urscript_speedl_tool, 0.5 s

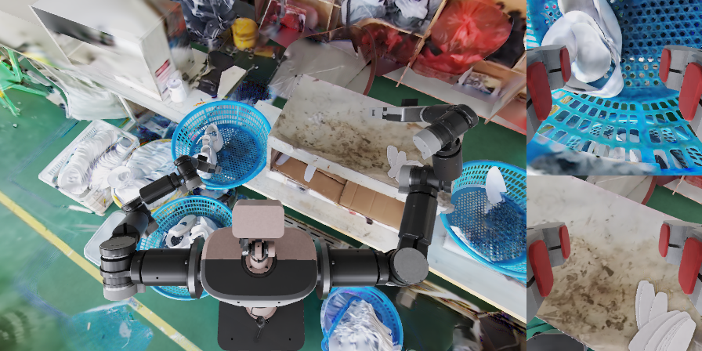R 457 832 708, 0 75 67, 100 0 -1, 106. L -280 1304 752, 5 89 46, 94 12 -33, 106. Camera 1028, 0 88 47, 100 0 0

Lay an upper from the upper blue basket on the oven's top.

speedl(in_tool([0.000, 0.000, 0.000, 0.00, 0.00, 0.00]), a=5) # right
rq_move(1) # right
speedl(in_tool([-0.012, 0.004, 0.029, -0.01, 0.00, -0.01]), a=5) # left
rq_move(158) # left
